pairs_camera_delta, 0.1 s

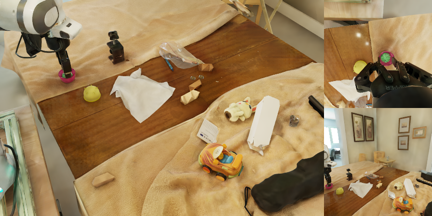R -344 -132 1135, -1 69 72, -43 -65 62, 48. Camera 777, 0 -69 -72

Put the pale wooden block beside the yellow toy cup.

position x=+4 y=-20 z=-22 rotation rx=+0.0 ry=+0.0 rz=+0.1
